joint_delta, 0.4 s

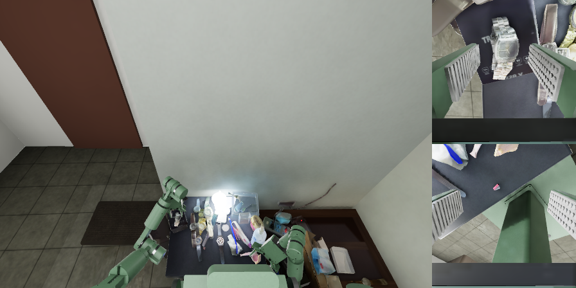R joints 121 -117 62 119 24 -148 -79, 233 -162 148, -8 34 -94, -68 -71 -20, 85. L joints -131 -100 120 -86 -16 126 -44, 488 282 133, 0 0 -100, 10 -100 0, 54. Camera -54 68 1280, 71 -1 -71, 0 -100 2

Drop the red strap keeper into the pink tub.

R477496434443455546608500 L500500500500500500500501
